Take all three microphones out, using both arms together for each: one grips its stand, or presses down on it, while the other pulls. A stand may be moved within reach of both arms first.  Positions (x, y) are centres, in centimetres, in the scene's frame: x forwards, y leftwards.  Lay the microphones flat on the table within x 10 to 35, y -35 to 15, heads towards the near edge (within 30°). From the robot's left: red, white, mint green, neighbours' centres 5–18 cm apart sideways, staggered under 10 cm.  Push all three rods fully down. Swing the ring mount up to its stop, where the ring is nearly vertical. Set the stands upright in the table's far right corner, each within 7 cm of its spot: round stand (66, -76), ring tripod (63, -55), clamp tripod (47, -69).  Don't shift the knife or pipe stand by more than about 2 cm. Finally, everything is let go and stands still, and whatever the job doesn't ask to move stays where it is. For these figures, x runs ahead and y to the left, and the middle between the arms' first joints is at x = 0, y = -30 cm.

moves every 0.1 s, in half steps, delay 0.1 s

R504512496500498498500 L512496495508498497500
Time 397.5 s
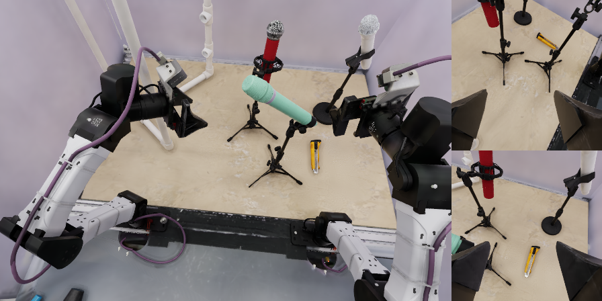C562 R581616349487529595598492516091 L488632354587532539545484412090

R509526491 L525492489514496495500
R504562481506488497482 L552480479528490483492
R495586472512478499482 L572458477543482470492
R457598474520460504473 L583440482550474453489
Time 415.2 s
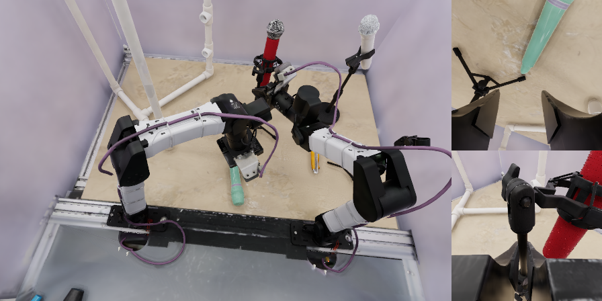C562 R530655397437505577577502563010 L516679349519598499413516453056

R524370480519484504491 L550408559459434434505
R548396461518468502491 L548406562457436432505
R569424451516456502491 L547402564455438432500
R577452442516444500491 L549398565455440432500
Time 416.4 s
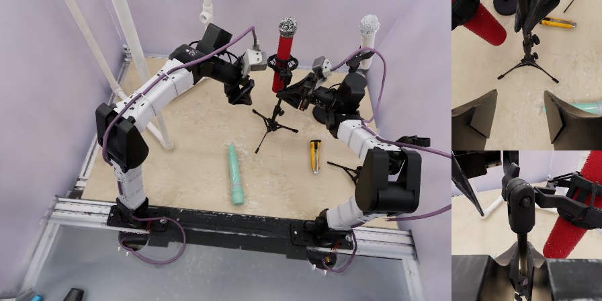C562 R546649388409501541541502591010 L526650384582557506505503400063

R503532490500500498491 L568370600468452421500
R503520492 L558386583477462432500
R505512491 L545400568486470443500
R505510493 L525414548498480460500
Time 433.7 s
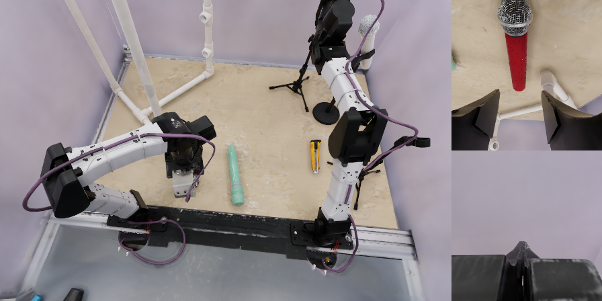C562 R590609450529472592595499469000 L473684341495599509402496483056

R502758516446506501500
R501758512446506501500
R499760508446506501500
R498760504446506501500
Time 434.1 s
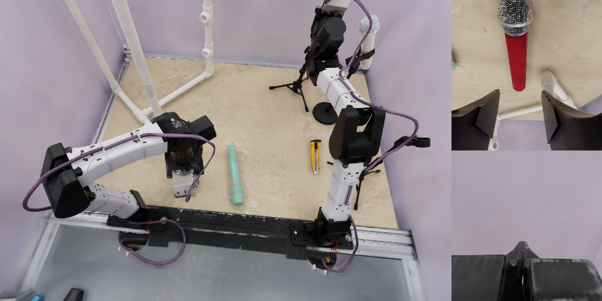C562 R590621450529474592595498469000 L473684341495599509402496483056

R500758500446506501500
R502758500446508501500
R502756500444508500500
R502762500442508500500
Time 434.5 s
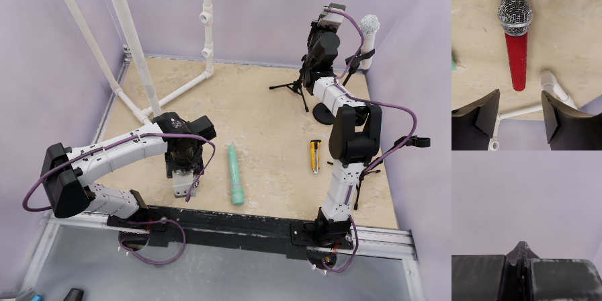C562 R590629448529472591595499469000 L473684341495599509402496483056

R502772502436508500500
R503782506432508501500
R501782508428508501500
R501782510424508500500
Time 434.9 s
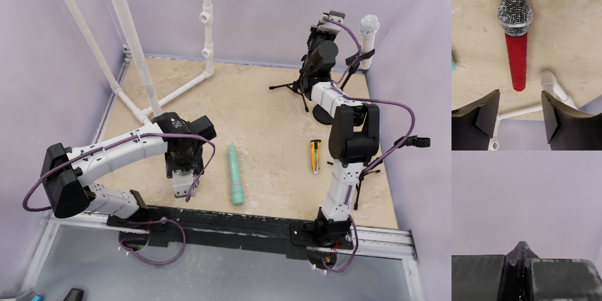C562 R590629446529465589595501469000 L473684341495599509402496483056

R501752514428506501500
R500720518432506501500
R500644516446504501500
R498570516460504502500
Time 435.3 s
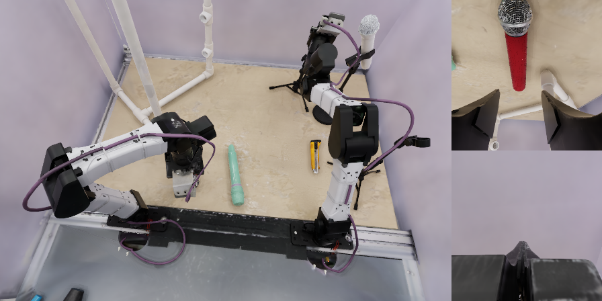C562 R590629446529463588595502469000 L473684342495599509402496483056

R497508512466504503500
R498448504476502504500
R491432489480504504514
R481414472488504503507
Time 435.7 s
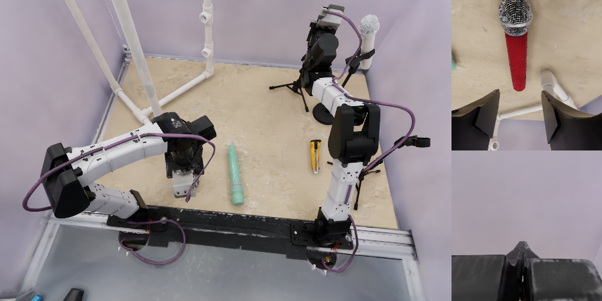C562 R590628449530473591595498469000 L473684342495599509402496483056

R463460429488502501516
R446508397488500499507
R455562368484496498519
R474586362484494500511
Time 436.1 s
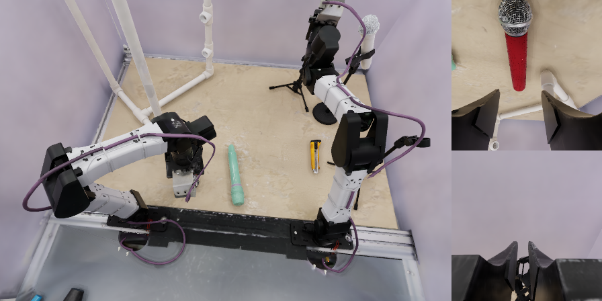C562 R584626441528481594595495470018 L473684342495599509402496483056

R511588364488490503517
R531576368495486507510
R552566378499482510515
R565562387501476514509
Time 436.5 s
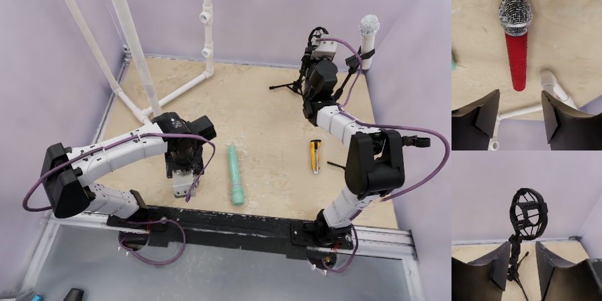C562 R585646421523495597596488476037 L473684342495599509402496483056

R575564404502472516508
R578570416500466518500
R578568432500464518500
R575566444500460518500
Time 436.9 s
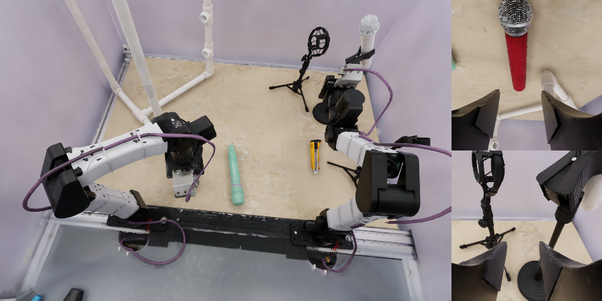C562 R600658407518501598598492482045 L473684342495599509402496483056

R546546459503462514500
R522536474503464512500
R486528485503472510500
R471516491503478508500
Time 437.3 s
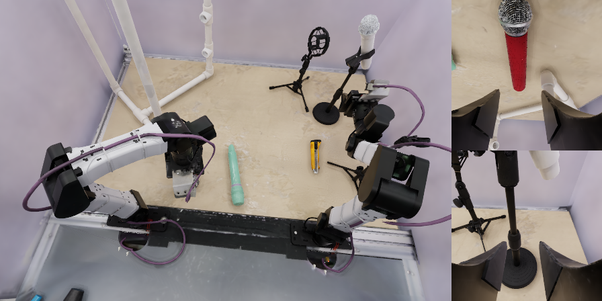C562 R618667400507504600600498493045 L473684342495599509402496483056

R471508493503486506500
R479508492503492506500
R483510494501496506500
R487510493501498506500
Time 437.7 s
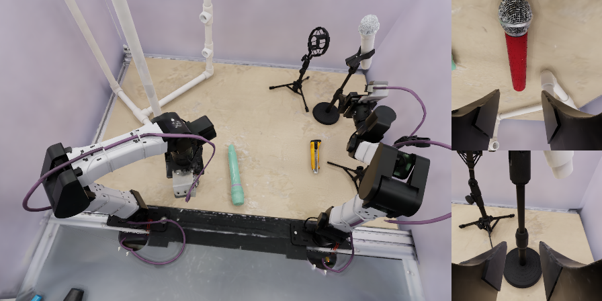C562 R615667400500503600600499500045 L473684342495599509402496483056

R491510493
R496506496
R496502498
hold
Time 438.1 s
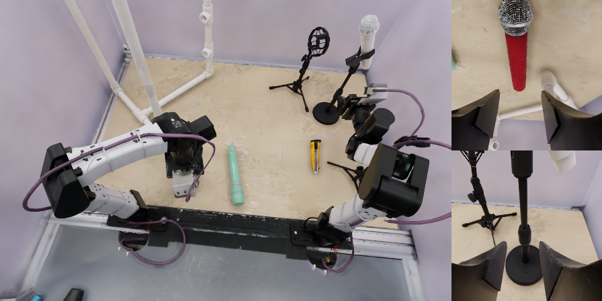C562 R614669399499503600600501501045 L473684342495599509402496483056

hold
hold
hold
hold
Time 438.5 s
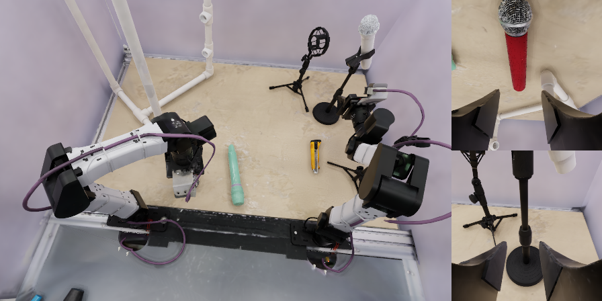C562 R614668399499502600600501501045 L473684342495599509402496483056

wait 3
R501502510
R502502520
R502500544
R505494566502498498500
R508478582
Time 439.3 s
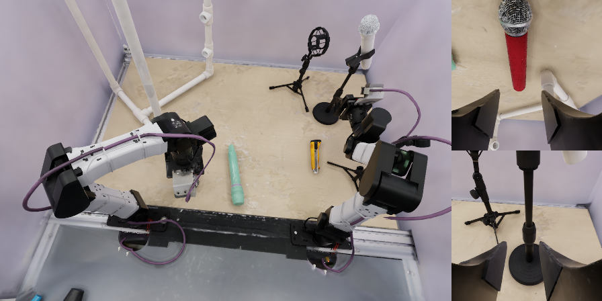C562 R612671402497505600600502503045 L473684342495599509402496483056

R510474583
R511478565
R511484549
R513490529500504498485
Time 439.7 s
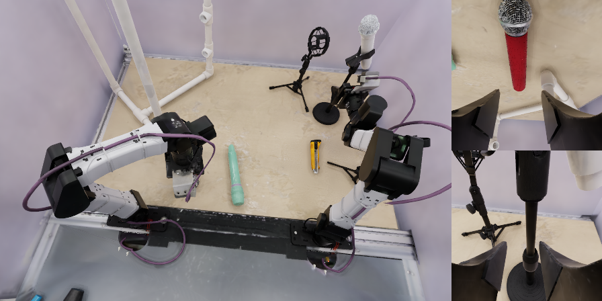C562 R612670413495502600600501505045 L473684342495599509402496483056

R514490517500504498485
R513488513500504498488
R513486511
R513486511
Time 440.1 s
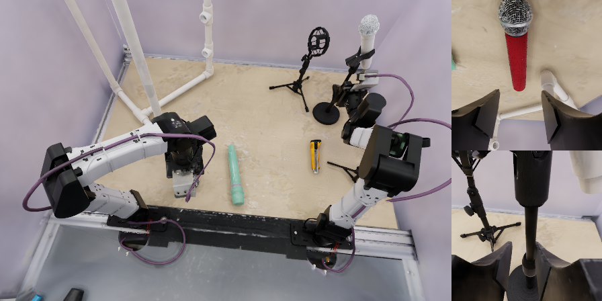C562 R612670414495503600600502505031 L473684342495599509402496483056

R513486511
R511486511
R509494505500502500470 L511494505501494494500
R506502501498502500470 L519488510505488487500
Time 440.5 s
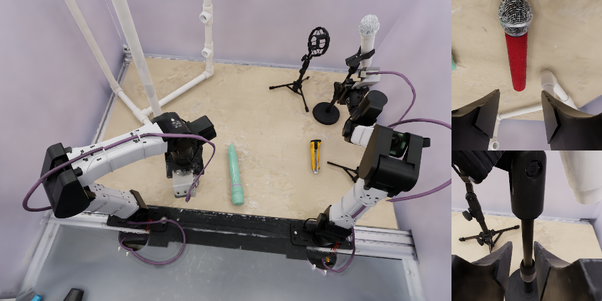C562 R613668416496502600600501504025 L473684342495599509402496483056

R504506500498500500481 L547472525509472471500
R498506500498498500491 L570460537512460455500
R498506500498498502491 L591450547512448442500
R498506500498498502491 L601446550510444435500
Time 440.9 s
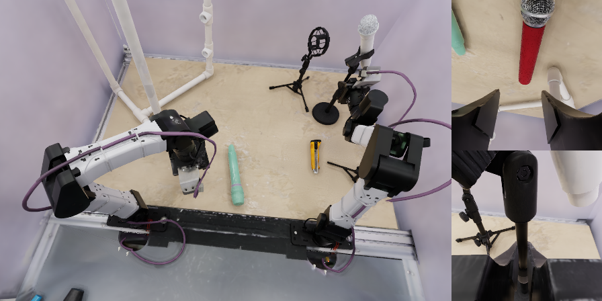C562 R614668416497502600600500503011 L477681344502599513403505475056

R500472502506498499491 L606444554505442429500
R500440504514498497491 L610442555503442425500
R498402504516498494491 L614438557500444422505
R496364500520498494491 L617432561498444418505
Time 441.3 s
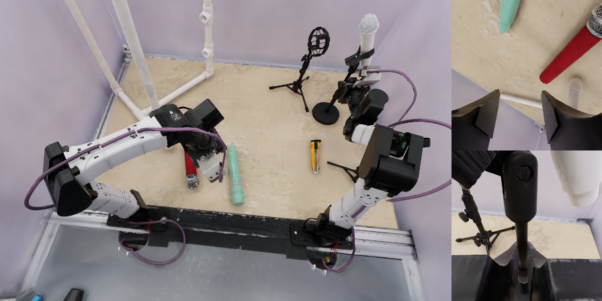C562 R614668416497503600600500503011 L491674351526594522418533454056

R469350487521488494491 L619428565495448414505
R439338472525478491491 L621422566493450410500
R393346454531460491491 L622414570491454406500
R356354446537444488491 L624408570490458402500
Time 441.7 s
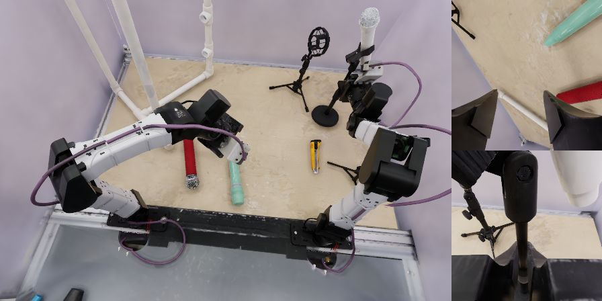C562 R612667415495513599600504505011 L507667359551580532451557434061

R327362439543430488491 L628400572488464401500
R314372432547422489491 L628394572488470399500
R331386438547424491491 L630390572486476397500
R352398444549430491491 L628384574486480395500
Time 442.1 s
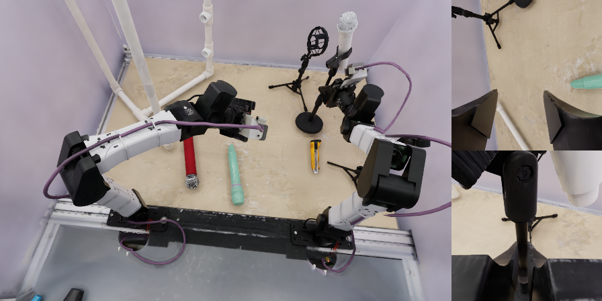C562 R590667408467515593594509532011 L523660368571559538488564424061

R402420462547452491491 L628374572485486391505
R441444474548468493490 L626364572485492391505
R468462485540482494491 L624356570487498389500
R481480492534488495491 L619350569487504389500
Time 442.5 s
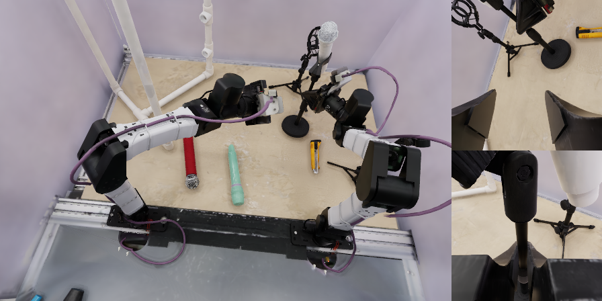C562 R577667404448511585586508551011 L538654377584535541516556418066

R487494491522492498491 L613348563489512391500
R487510487512494499491 L604350558489518395500
R491508487508496501491 L577364543493518412500
R491506487 L549378529497516428500
